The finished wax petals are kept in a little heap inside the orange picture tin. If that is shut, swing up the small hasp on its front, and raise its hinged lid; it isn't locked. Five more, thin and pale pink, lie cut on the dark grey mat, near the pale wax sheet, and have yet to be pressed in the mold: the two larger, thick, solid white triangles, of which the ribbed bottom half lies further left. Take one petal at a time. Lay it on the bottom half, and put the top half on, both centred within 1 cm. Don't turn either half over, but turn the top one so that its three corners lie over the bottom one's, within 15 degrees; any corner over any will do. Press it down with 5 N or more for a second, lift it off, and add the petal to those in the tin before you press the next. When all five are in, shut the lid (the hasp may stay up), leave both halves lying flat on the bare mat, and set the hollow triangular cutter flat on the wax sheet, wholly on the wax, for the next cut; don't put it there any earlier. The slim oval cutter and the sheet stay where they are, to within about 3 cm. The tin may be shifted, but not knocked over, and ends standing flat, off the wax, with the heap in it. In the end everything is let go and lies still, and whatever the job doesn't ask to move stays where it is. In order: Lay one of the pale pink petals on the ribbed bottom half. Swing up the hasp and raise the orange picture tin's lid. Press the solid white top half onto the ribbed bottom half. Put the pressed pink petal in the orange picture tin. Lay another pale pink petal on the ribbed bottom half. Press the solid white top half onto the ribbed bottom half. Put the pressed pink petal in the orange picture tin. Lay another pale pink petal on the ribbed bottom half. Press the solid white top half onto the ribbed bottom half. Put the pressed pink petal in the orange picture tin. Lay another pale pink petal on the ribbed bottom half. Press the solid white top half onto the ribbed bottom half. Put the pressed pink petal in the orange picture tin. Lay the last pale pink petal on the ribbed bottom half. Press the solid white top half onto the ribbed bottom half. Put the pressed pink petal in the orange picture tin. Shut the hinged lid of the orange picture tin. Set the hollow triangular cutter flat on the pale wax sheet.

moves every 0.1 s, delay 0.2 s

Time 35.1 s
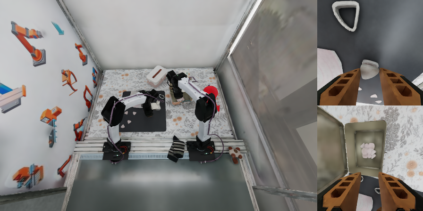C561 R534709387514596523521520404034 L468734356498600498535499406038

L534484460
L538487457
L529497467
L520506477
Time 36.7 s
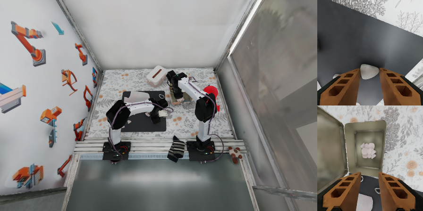C561 R534709387514596523521520404034 L482739341499600499535500406038

hold
hold
hold
L500499500500500500514
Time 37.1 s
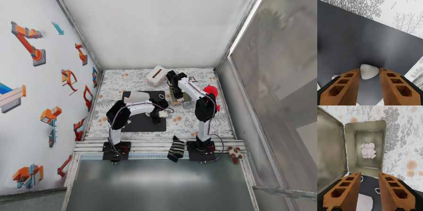C561 R534709387514596523521520404034 L482739340499600499534500406038

L500499500500500500508
R489500496498494500500 L498488500
R479501491497488501500 L497477501500499500500
R456502481494475501500 L474473508500483500500
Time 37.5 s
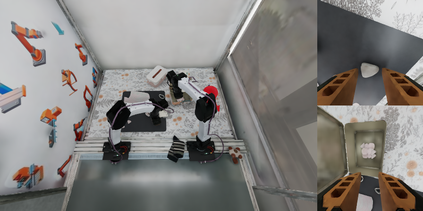C561 R533709386514596523523520405034 L482739340499600499534500406046

R436503472491463502500 L451469515500467500500
R421506466488454501500 L429472522500452499500
R418509464486451501500 L414479522499444500500
R420515462485450499500 L412486519499442501500
